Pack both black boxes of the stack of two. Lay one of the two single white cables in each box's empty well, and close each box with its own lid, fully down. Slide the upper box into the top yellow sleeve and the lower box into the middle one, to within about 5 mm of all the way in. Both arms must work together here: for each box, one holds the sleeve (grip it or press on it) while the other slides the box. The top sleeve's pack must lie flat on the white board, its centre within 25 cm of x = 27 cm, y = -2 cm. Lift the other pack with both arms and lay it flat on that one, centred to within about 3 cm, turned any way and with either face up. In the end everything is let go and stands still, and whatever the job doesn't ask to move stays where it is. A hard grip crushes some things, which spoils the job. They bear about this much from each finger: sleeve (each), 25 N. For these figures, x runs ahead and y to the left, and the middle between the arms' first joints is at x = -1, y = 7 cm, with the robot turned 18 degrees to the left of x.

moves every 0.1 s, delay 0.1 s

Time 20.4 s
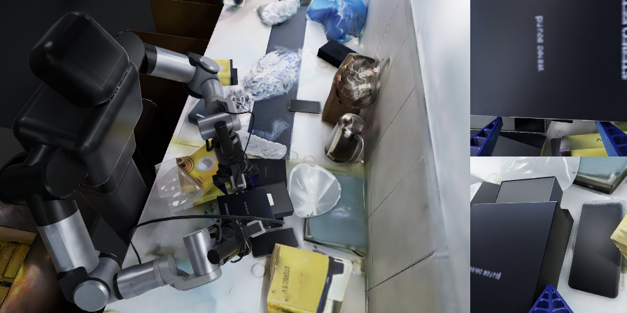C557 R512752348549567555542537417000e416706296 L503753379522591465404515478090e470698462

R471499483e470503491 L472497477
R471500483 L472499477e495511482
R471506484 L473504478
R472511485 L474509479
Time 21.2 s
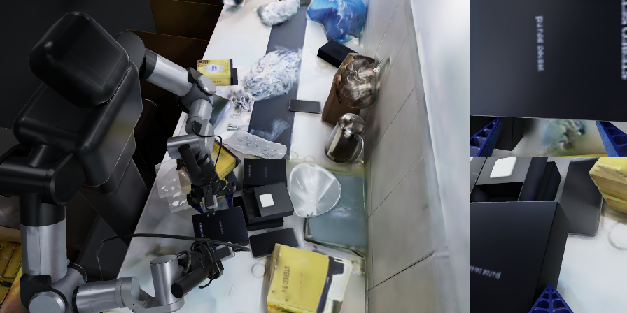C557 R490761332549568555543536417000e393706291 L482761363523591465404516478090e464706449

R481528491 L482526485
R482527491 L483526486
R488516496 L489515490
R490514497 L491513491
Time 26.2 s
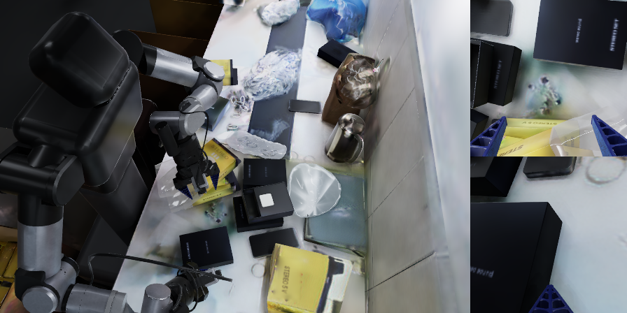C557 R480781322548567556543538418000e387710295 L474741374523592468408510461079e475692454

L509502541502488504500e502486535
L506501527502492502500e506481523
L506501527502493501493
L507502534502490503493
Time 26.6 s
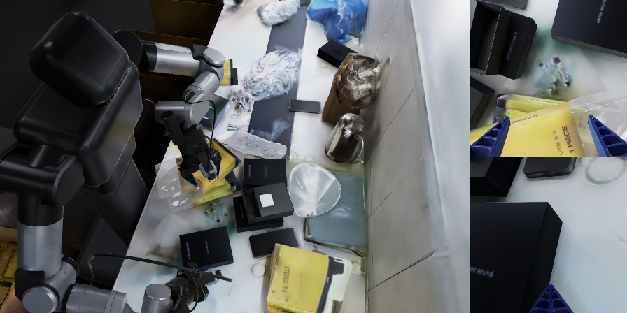C557 R480781322548567556543538418000e387710295 L476741384523593472413507451074e475687463

L509502540503488504500e496483535
L506501526502493502500e499481523
L507501527502493502493
L506502535502490504493
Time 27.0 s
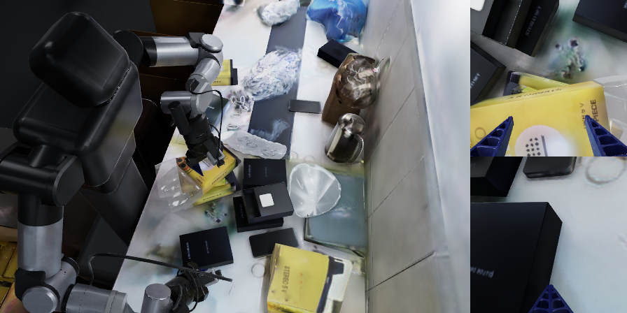C557 R480781322548567556543538418000e387710295 L479741396523594476420504440068e474682474

L509501541502488503495
L505501527502492502500
L505502527502492503493
L506502534502490504493e487482527
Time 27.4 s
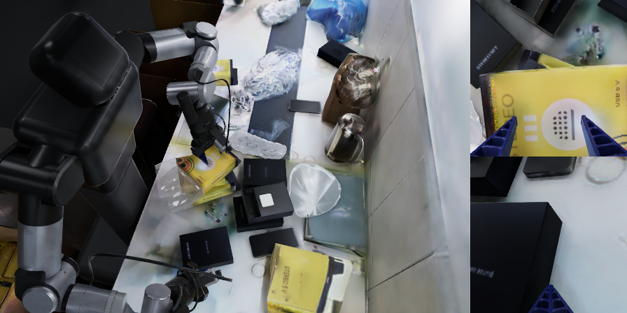C557 R480781322548567556543538418000e387710295 L481741408522595480428501431061e470678484

L509501541502488503500e483479530
L506501528502492502500
L504501528502492503493
L506501534502490504493
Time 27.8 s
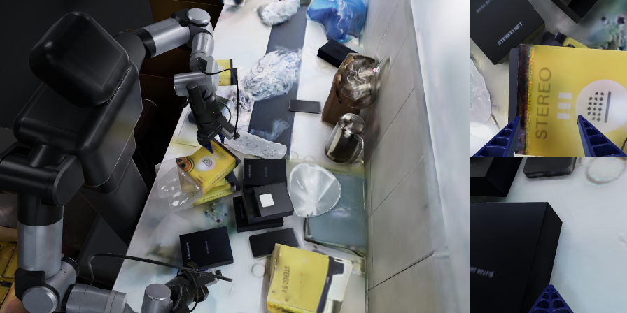C557 R480781322548567556543538418000e387710295 L483741419520597483437499422054e464671493

L510502541503487503500
L505502527502492502500
L504502528502492503494
L506502535502490504494
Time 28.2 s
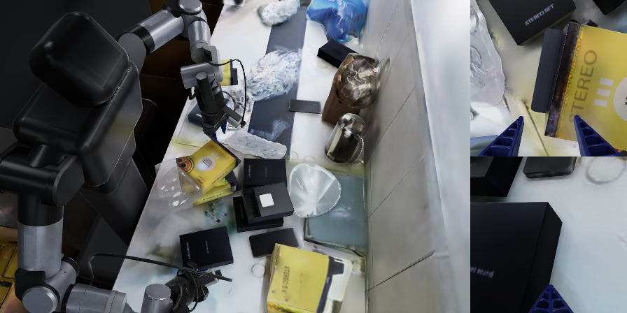C557 R480781322548567556543538418000e387710295 L486741431517598487449497414047e457664501

L509502542503487504500
L505502528502492503500
L505505528502492502500
L505508534502490503500
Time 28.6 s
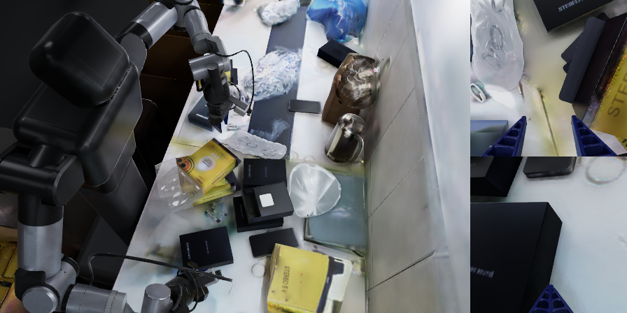C557 R480781322548567556543538418000e387710295 L489742443515598490461496408044e452658505

L507510541503488504500
L504507527502492503500e491496505
L503510527502493503493
L504516531502491504493
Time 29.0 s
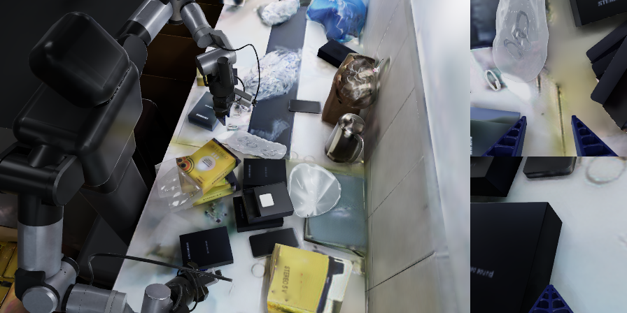C557 R480781322548567556543538418000e387710295 L491745454512599492472496404042e448655508

L505519538502489504495
L501513526502493503500
L501515526503493503500
L503520529502492504500
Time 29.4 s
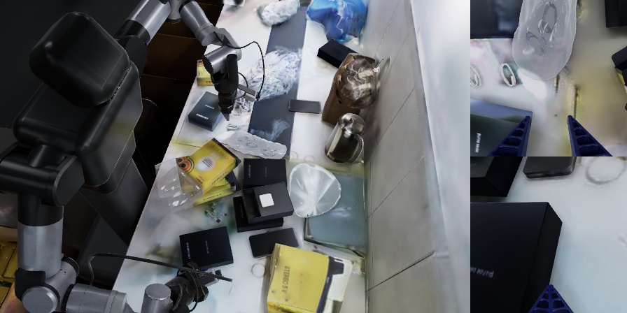C557 R480781322548567556543538418000e387710295 L494751464510599495483497401037e446655509

L502524535502490504500
L500516524502493503500
L500516524502493504500
L502519528501492504500
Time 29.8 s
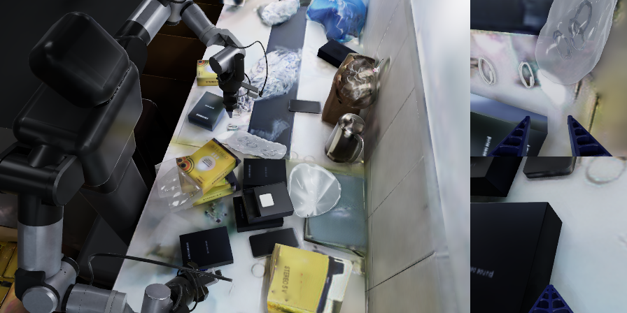C557 R480781322549567556543538418000e387710295 L495758473507600497493497400037e446658509

L502522533502491504500
L499516524502493503500
L499513520501494503500
L499512519501495503500
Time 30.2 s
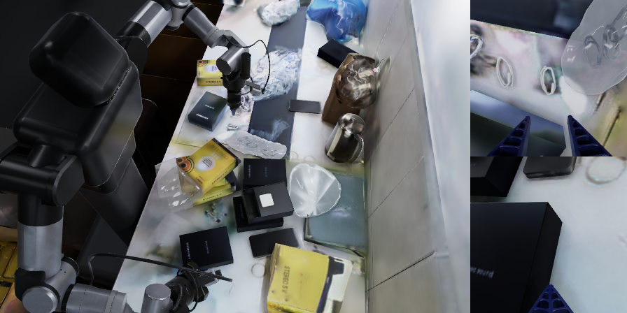C557 R480781322549567556543538418000e387710295 L497764482504600498503498400037e446662509

L498512518502495503500
L498510515501496503500e498511500
L498508513501497502500
L499505512501497501500
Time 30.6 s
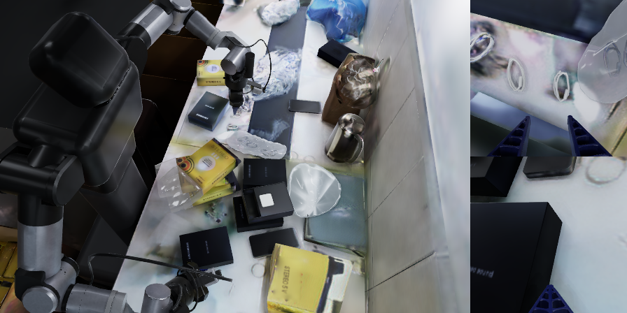C557 R480781322549567556543538418000e387710295 L498768487502600499508498400037e446666508

L498504510501498502500
L498504508
L498503507501498501500
L498503507
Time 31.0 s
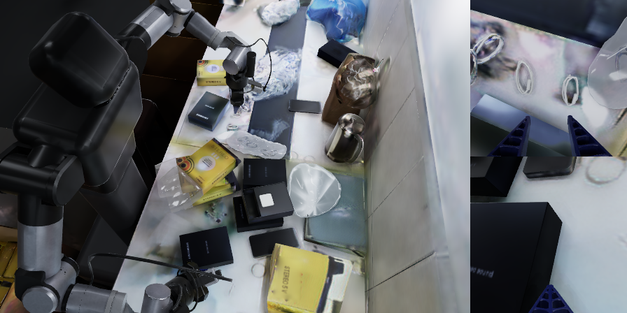C557 R480781322549567556543538418000e387710295 L498770490501600499511499401037e446668508

L498503508501498502500
L497504508
L497502505
L496501503
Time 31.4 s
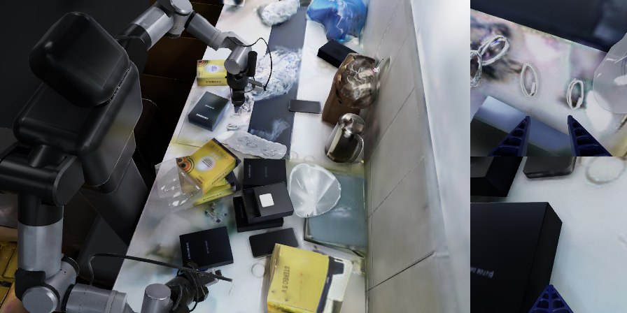C557 R480781322549567556543538418000e387710295 L499771491501600499513499401037e447669508

L496500503
L496500503
L496500503
L497500503
L498500502
hold
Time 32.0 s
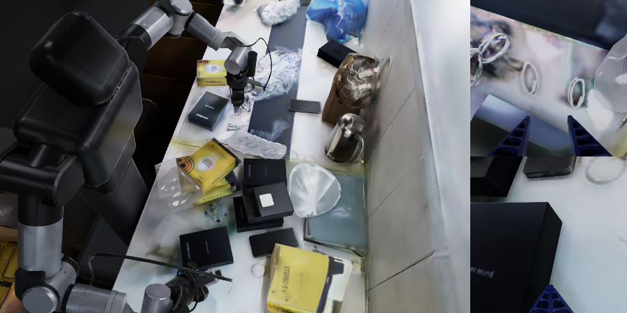C557 R480781322549567556543538418000e387710295 L498771492500600500513500401037e447670507

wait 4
L504513507500502500500
L507524512500505500500
L508527513500504500500
L508519510500503499500
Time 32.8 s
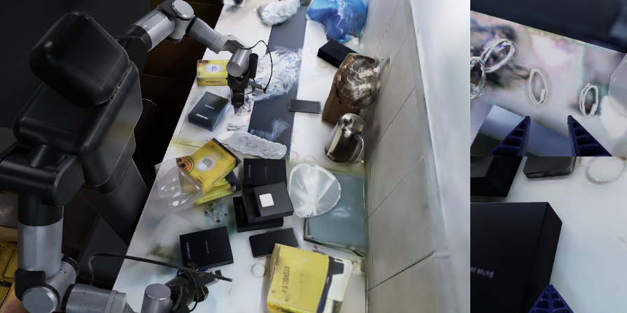C557 R480781322549567556543538418000e387710295 L499779496499600500508500400037e448674506

L506516507
L505514504500502499500
L504513502
L504510502
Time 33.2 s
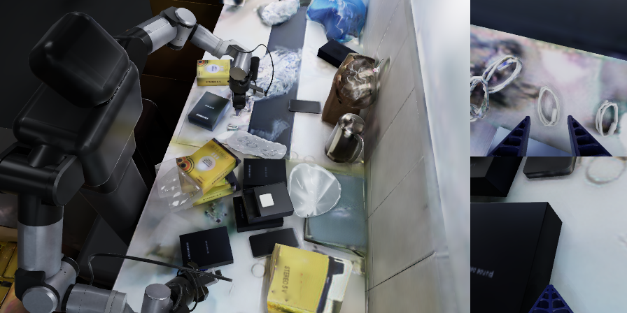C557 R480781322549567556543538418000e387710295 L501785498500600500505500400037e449679503

L503507501
L503505501
L502505499
L502506499
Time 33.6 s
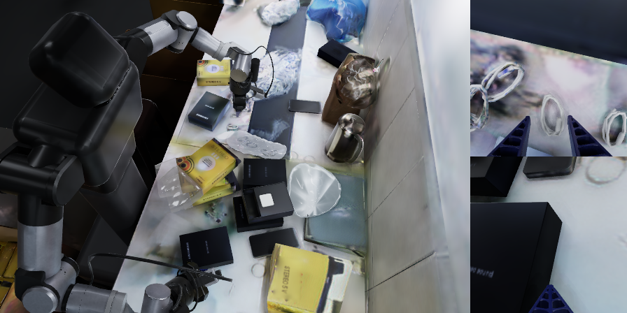C557 R480781322549567556543538418000e387710295 L501787499500600500505500400037e450681502

L502506499
L502505499
L502505499
L502503499
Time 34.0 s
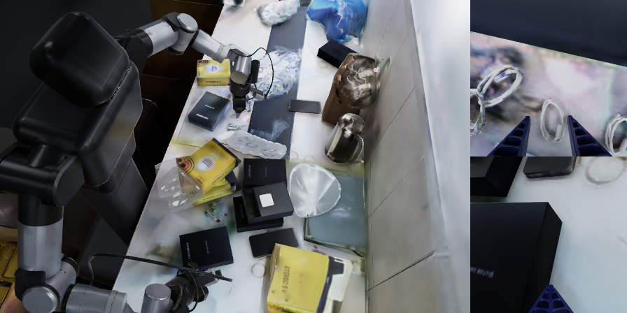C557 R480781322549567556543538418000e387710295 L501789499500600500505500400037e450682502

L502501499
L503500499
L502500499
hold
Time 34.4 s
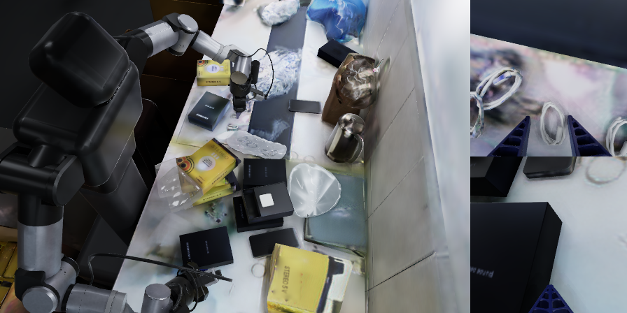C557 R480781322549567556543538418000e387710295 L501789499500600500505500400037e450683501

L501500499500501500495
L501500499500501500495
L500500499500500500490
L499500500500500500490
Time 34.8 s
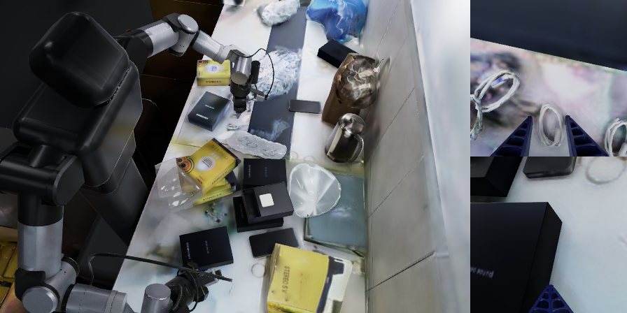C557 R480781322549567556543538418000e387710295 L502790498500600500505500400032e450683501

L499500500500500500490
L500500501500500500490
L500500501500500500490
L500500501500500500495
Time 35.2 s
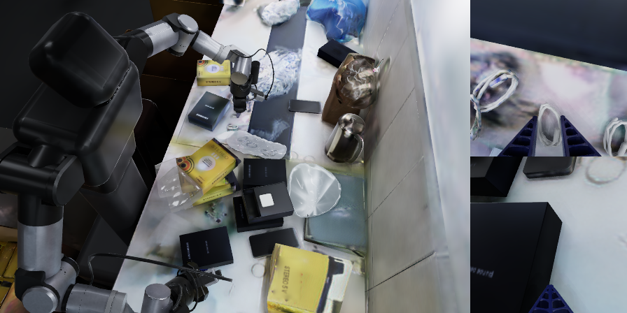C557 R480781322549567556543538418000e387710295 L502790498500600500504500400024e450683501

L500500501500500500495
L500500501500500500495
L500500501500500500505
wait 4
L500489500
L500477500
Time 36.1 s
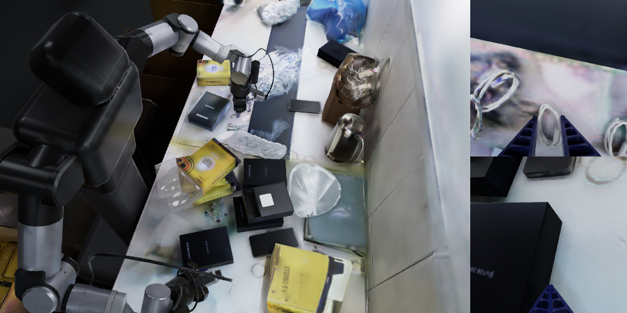C557 R480781322549567556543538418000e387710295 L501788499500600500504500400024e450681502

L502471498
L501472496
L503474487499503499500
L507476478498506498500
